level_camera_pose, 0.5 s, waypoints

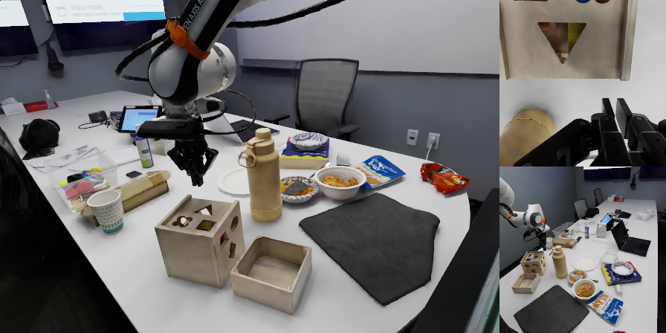R -161 325 643, 0 100 0, -94 0 35, 11. Camera 495, -4 42 91, 100 9 0
R460581411500600500406500535011

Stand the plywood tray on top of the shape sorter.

R496583378500600500409500541035
